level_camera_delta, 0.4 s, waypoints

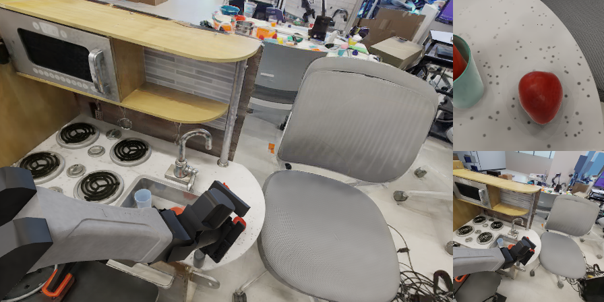R 54 593 302, 46 70 54, 74 2 -67, 58. Camera 636, 10 68 72, 99 -14 0

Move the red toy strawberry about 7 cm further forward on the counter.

R501467491501500497499
